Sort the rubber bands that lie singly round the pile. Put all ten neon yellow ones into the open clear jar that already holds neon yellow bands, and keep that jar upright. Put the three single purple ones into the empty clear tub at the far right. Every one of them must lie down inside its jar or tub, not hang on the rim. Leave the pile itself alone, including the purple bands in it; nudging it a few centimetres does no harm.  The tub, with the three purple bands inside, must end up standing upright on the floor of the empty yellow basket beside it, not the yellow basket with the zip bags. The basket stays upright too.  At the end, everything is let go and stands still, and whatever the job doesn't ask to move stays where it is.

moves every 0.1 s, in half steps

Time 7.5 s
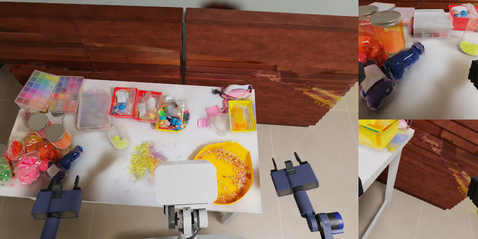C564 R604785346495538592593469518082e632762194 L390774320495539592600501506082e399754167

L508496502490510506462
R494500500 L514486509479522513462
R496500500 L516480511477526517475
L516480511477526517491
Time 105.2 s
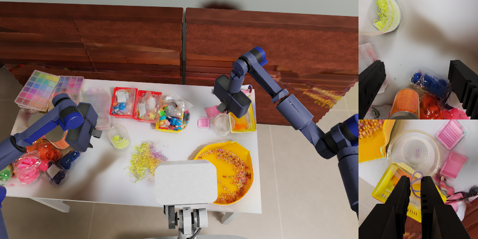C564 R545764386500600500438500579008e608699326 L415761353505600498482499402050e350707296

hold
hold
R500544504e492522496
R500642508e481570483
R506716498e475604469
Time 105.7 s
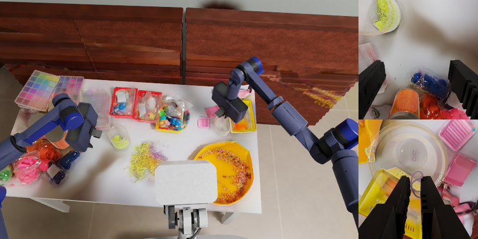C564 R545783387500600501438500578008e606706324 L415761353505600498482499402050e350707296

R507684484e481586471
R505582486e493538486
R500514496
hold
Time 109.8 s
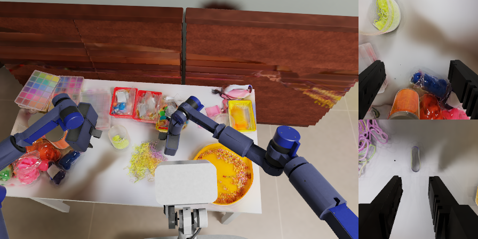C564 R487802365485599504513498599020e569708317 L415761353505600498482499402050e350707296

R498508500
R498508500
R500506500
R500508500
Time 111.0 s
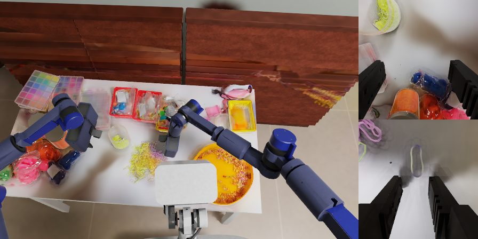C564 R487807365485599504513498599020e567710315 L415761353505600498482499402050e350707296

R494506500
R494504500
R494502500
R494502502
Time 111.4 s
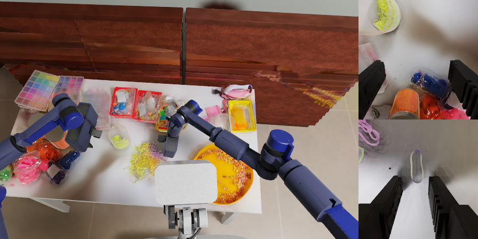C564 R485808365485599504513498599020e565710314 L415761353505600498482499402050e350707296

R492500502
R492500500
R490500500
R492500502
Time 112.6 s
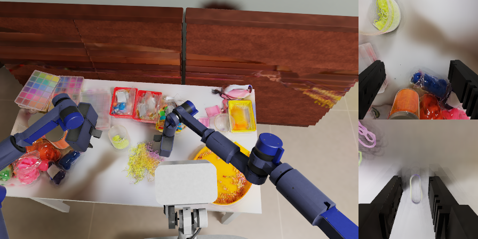C564 R481808366485599504513498599020e555707310 L415761353505600498482499402050e350707296

hold
hold
hold
R500500498
R502500498
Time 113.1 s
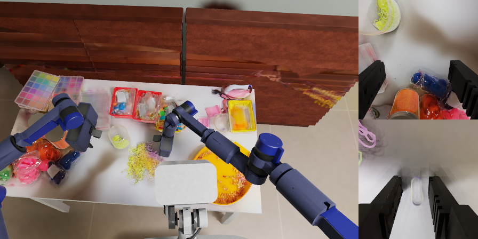C564 R481808366485599505513497599020e555707310 L415761353505600498482499402050e350707296

R502502498
R500504498
R500504500
R500500500
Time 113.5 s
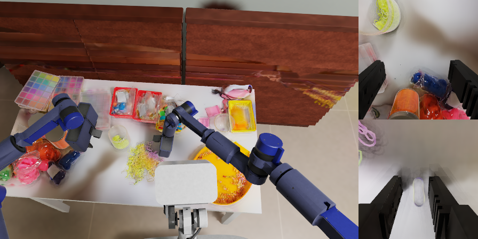C564 R481808366485599504513498599020e556707310 L415761353505600498482499402050e350707296

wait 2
R500498500
R502496498
hold
R502500500500500500480e502500502
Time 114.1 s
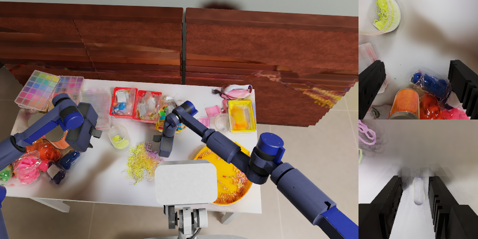C564 R481808365485599504513498599014e557707311 L415761353505600498482499402050e350707296

R500500500500500500480
R510452502500500500492
R524406507500500500492
R522438511500500500492
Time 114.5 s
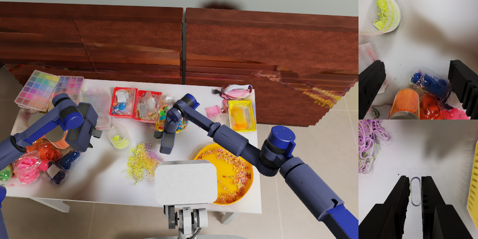C564 R483797366484599504513498599009e564705316 L415761353505600498482499402050e350707296

R508486504
hold
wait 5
R514498503500498498492e512502505
R553492514496498496492e543510516
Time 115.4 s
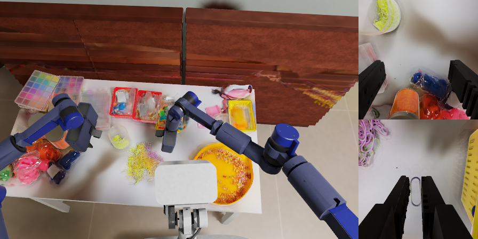C564 R484796366485599504512498599009e566704317 L415761353505600498482499402050e350707296

R603482531492498496492e581518526
R648468549492498494492e613522529
R677452562494500492492e629520524
R693440567498502492492e635516516
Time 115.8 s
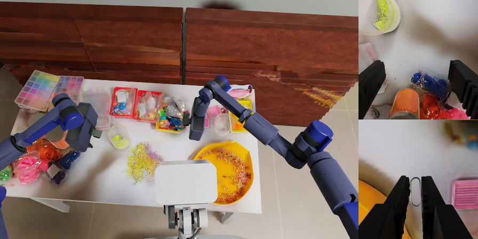C564 R517787377490600499510503599009e591708322 L415761353505600498482499402050e350707296

R689436563502504492492e628512508
R662442550504506492492e602508501
R603462529502504494492e562504497
R543486512e524500499
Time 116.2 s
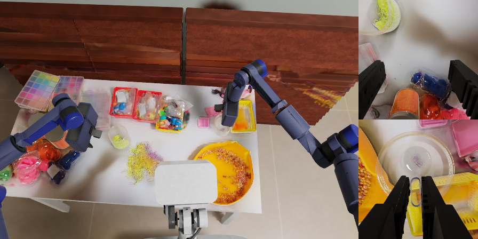C564 R546777386495600501514500599009e609710323 L415761353505600498482499402050e350707296

R506498502
hold
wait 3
R498546504e492522494
R498632504e475562477
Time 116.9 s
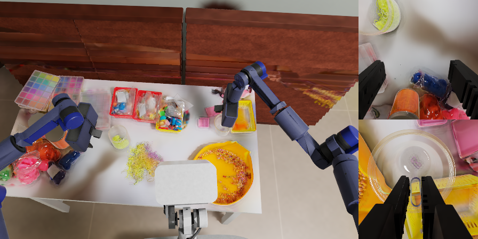C564 R545784387495600501513500599009e609712322 L415761353505600498482499402050e350707296

R500652494e471570473
R498582490e487538483
R498518498
hold
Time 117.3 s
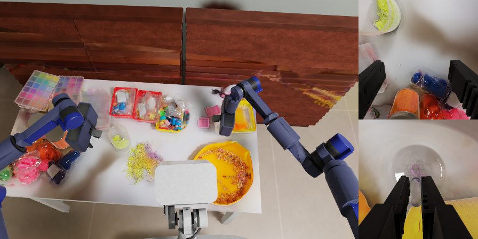C564 R546800385495600500513501599009e605720319 L415761353505600498482499402050e350707296

hold
hold
R500498500500500500516
R500498500500500500516
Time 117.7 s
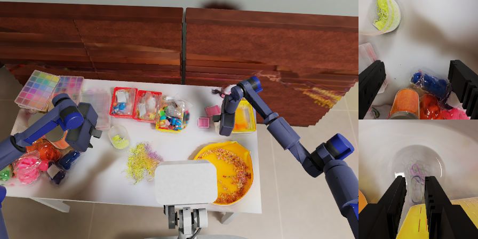C564 R546800385495600500513501599014e605720319 L415761353505600498482499402050e350707296

R500500500500500500509
hold
R500450500
R500404500
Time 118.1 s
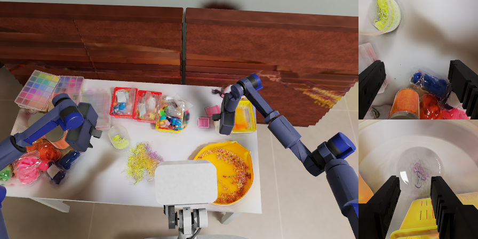C564 R545796385496600500512501599023e606719319 L415761353505600498482499402050e350707296

R498410494518500495500
R501434482533500489500
R501444446535500490500
R498444420537500490500
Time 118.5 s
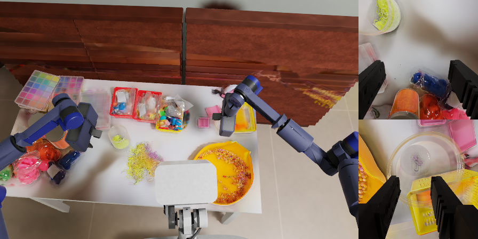C564 R544778380500598519514481597023e616717319 L415761353505600498482499402050e350707296

R498470448520498493500
R501494488
hold
hold
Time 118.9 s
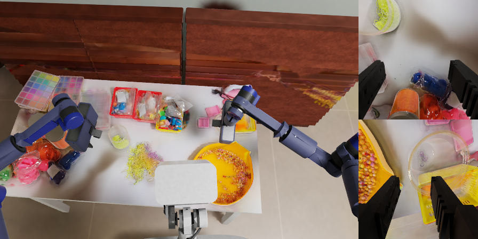C564 R544775373503596528512472595023e620718318 L415761353505600498482499402050e350707296

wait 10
R500536506e498514494
R501602514e495542482
R506618510502500498500e493548478
R504562502e497526488
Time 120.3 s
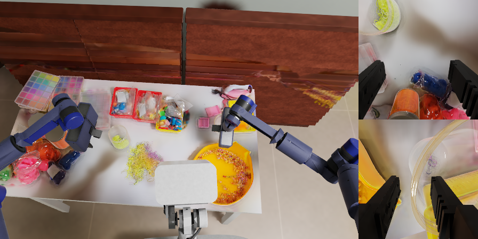C564 R546792376505596528512471595023e620724315 L415761353505600498482499402050e350707296

R500514500
hold
hold
hold
R500500500500500500476
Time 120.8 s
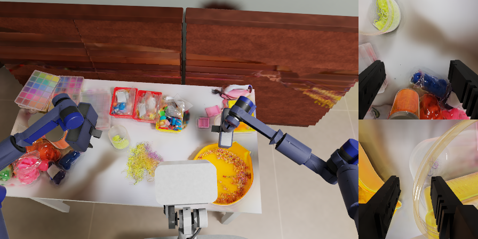C564 R545793376505596528512471595017e620724315 L415761353505600498482499402050e350707296

R500500500500500500476
R500500500500500500489
hold
hold
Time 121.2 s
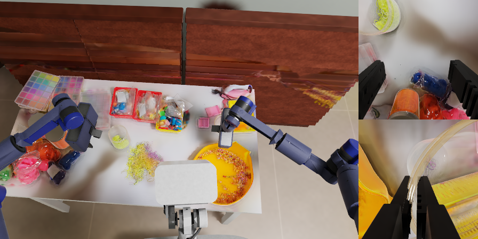C564 R545793376504596529512471595003e620724315 L415761353505600498482499402050e350707296

hold
R500454500
R500408500
R512404511
R525422515
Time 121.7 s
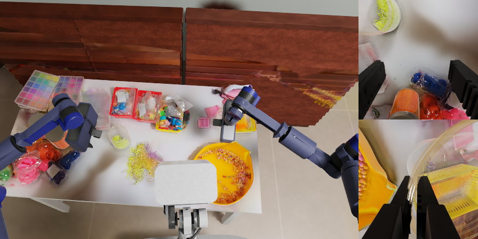C564 R546777377504596529512471595003e621718318 L415761353505600498482499402050e350707296

R518460511
R504488504
hold
hold
R537502524e522496497
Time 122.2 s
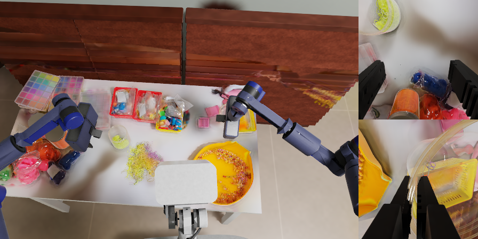C564 R549773379504596529512471595003e623716318 L415761353505600498482499402050e350707296

R607504569e565486489
R629504576e573482485
R570500537e538490492
R514498507
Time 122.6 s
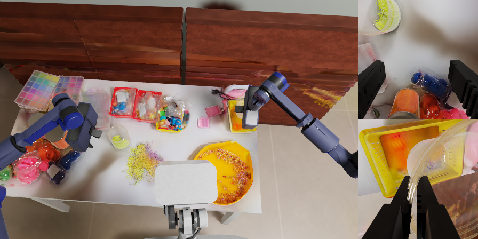C564 R567774389505596529513471595003e633714316 L415761353505600498482499402050e350707296

R498500500
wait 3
R500536502e500510496
R500600498e499528488
R504614492e499532486
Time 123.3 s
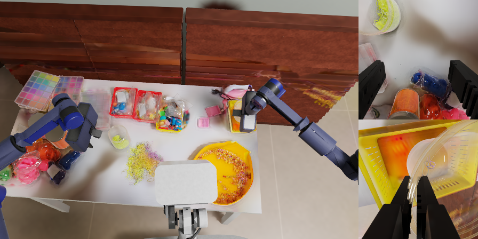C564 R566786389504596529512471595003e633716315 L415761353505600498482499402050e350707296

R502560494e498518492
R500514500
hold
hold
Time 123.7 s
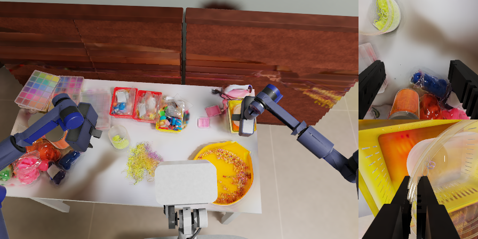C564 R567791388504596528512471595003e633718314 L415761353505600498482499402050e350707296

hold
R500502500
R500504500
R502506500
R500508500
R500508500
R500506500
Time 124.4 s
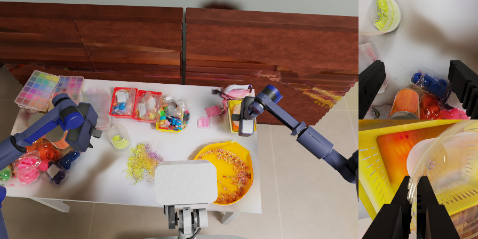C564 R566792389504596529512471595003e632719314 L415761353505600498482499402050e350707296

R500506500
R500506500
R500500500
R500500500
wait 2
R500500500500500500518
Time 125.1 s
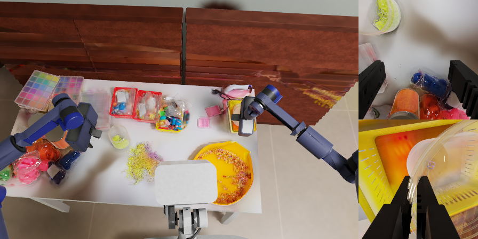C564 R566792389504596529512471595003e632719314 L415761353505600498482499402050e350707296

R500500500500500500518
R500500500500500500510
hold
R499458486
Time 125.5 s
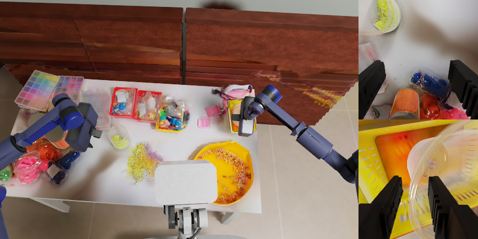C564 R566791388504596529512471595020e633718314 L415761353505600498482499402050e350707296

R497418474
R498404466500500500520
R498406456500500500520
R501416440502500500519
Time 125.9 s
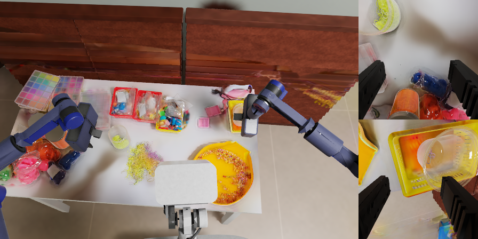C564 R565775381504596528512471595039e637712315 L415761353505600498482499402050e350707296

R501426428502500500510
R502460456
R500490490
hold
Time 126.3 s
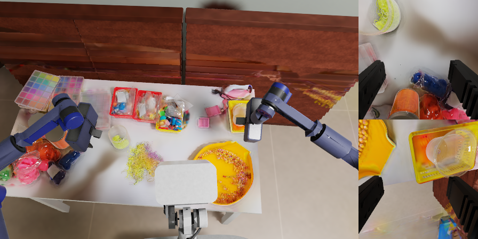C564 R565765372504596529512470595049e641709315 L415761353505600498482499402050e350707296

hold
hold
hold
hold
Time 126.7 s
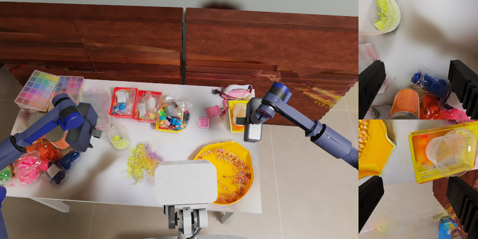C564 R565765372504596529512470595049e641709315 L415761353505600498482499402050e350707296

hold
hold
hold
hold
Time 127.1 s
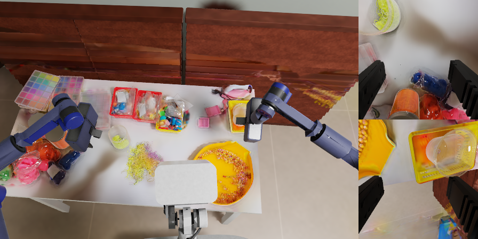C564 R565765372504596529512470595049e641709315 L415761353505600498482499402050e350707296

hold
hold
hold
hold
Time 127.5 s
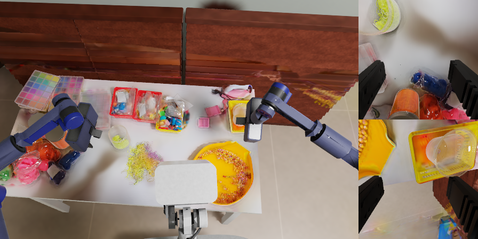C564 R565765372504596529512470595049e641709315 L415761353505600498482499402050e350707296

done
